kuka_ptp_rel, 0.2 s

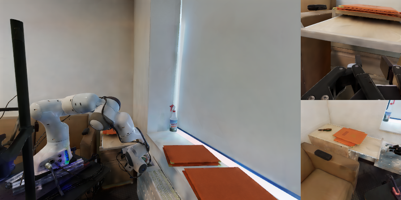R joints -77 78 29 -101 40 114 18, 465 -129 -50, 48 87 -11, 88 -48 5, 34. Camera -348 -858 546, 86 50 -11, 51 -86 3

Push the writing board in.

PTP_REL {A1 -1.05, A2 2.85, A3 1.42, A4 -0.76, A5 3.26, A6 2.06, A7 -1.28}
GRIP(34.0)
